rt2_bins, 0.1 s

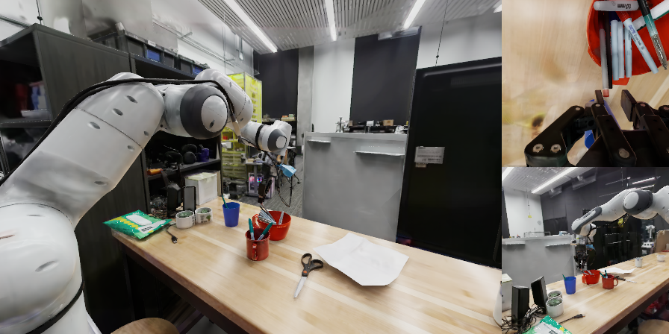R 691 15 135, -16 21 -97, -96 -24 10, 29. Camera -35 -407 447, 82 54 -19, 55 -84 -1

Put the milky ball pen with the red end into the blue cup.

0 128 129 126 128 128 128 173
